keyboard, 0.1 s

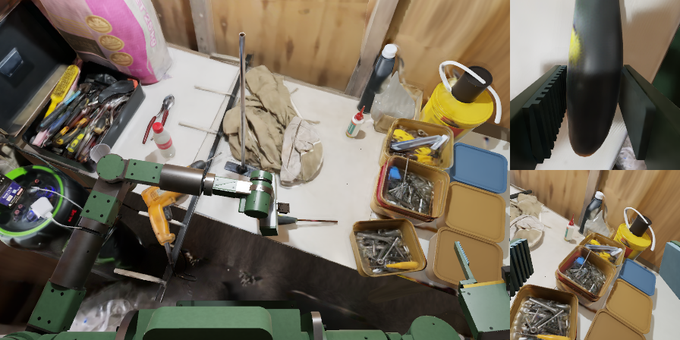R 428 616 147, 2 35 94, 94 -32 10, 86. L 68 993 320, 15 99 -1, -1 -1 -100, 33. Camera 1034, 1 90 43, 100 -2 0

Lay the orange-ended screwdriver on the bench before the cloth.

L> d1 f1 s1 x33
